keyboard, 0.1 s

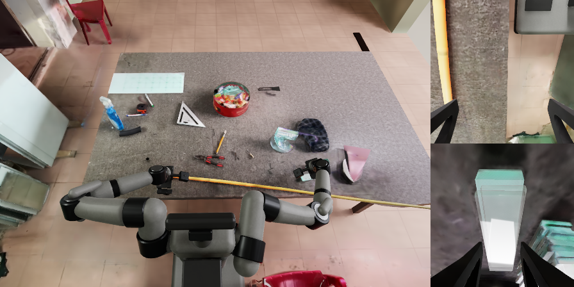R 551 1224 579, 30 95 5, -21 1 98, 37. L -222 1117 468, -1 100 -2, 2 -2 -100, 89. Camera 1256, 1 84 53, 100 -1 0

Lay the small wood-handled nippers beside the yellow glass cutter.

R> r5 s1 z6
